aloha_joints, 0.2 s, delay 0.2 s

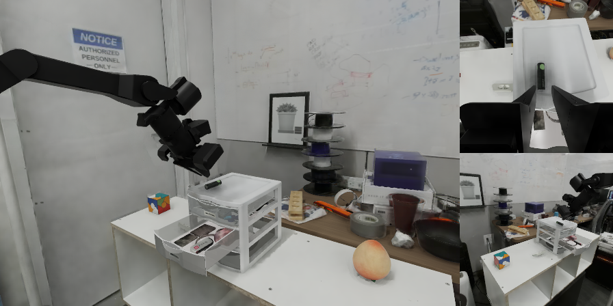R joints -4 125 114 -43 0 0, 564 -36 223, 58 -4 -81, -6 -100 0, 21. Camera 149 -480 390, 75 64 -19, 64 -77 -4
[-0.064, 2.187, 1.991, -0.749, 0.000, 0.000, 0.24]

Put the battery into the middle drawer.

[-0.060, 2.251, 2.012, -0.704, -0.001, -0.002, 0.24]
